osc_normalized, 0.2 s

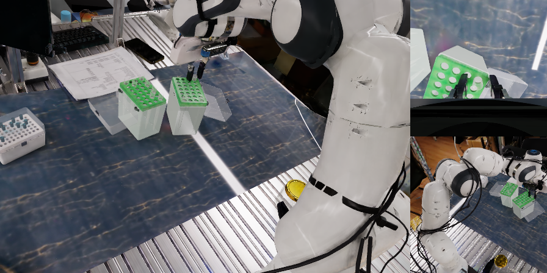R 625 -155 151, 0 0 -100, 9 -100 0, 30. Camera -51 442 774, 49 -53 -69, -55 -80 23

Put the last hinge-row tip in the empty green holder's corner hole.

[0.000, 0.008, 0.068, 0.000, 0.000, 0.006, 0.25]
